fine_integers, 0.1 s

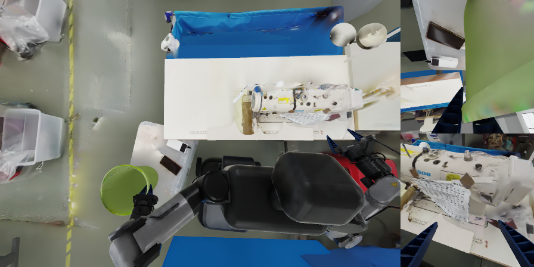R 244 -421 237, 75 29 -59, 37 -93 1, 101. L -102 538 167, 53 11 -84, -3 99 11, 12. Camera 156 220 1113, 6 5 -100, 7 -100 -5
24363,-42116,23693,-26175,-5139,-13262,10100,-10169,53798,16722,-49,25801,1488,1165

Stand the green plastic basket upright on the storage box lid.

24363,-42116,23693,-26175,-5139,-13262,10100,-10744,53711,15457,-37,25860,1514,0
